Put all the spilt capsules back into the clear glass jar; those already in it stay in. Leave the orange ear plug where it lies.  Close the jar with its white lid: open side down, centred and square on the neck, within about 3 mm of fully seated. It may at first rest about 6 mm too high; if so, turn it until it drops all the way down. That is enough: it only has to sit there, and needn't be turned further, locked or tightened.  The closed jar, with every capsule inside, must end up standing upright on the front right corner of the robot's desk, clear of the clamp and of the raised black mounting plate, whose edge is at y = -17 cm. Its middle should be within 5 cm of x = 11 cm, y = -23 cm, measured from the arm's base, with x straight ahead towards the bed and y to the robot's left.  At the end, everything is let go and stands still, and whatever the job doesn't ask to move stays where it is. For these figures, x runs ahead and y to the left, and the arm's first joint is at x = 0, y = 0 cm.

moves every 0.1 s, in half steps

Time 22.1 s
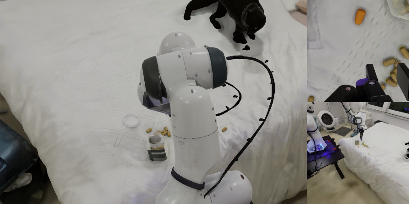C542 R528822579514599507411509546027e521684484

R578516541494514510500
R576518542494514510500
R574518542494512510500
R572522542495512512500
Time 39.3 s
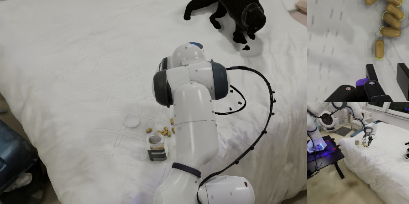C542 R540842611501600502428499569027e528715509

R504510516494502501500
R502510516
R504510516494504501500
R503510514494504501500
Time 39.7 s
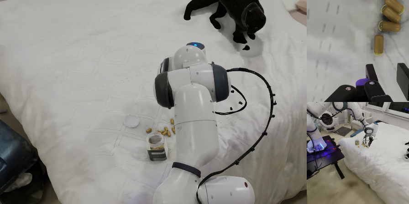C542 R541844613500600502428499570027e529718510

R502508510
R499504506
R497500503
R494498501
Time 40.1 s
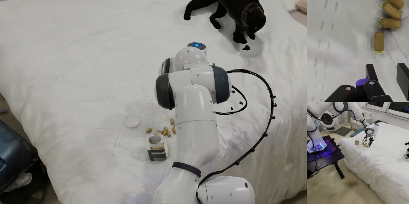C542 R541845613499600501429499571027e530720511

R494498501
hold
hold
hold
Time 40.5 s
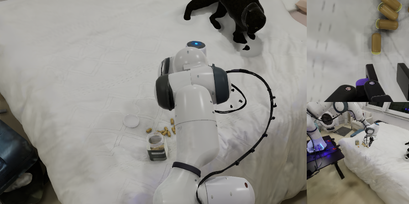C542 R540844614499600500429500571027e530720511

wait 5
R504498499
R504498499
R499508494
R494520491
R488536486501502498500
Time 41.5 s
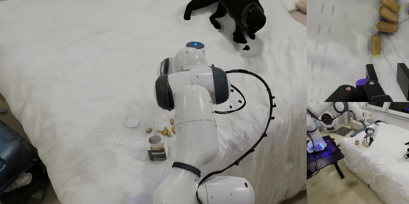C542 R540846613499600499429500571027e529721511

R486548485
R488548486
R491544490
R497528495
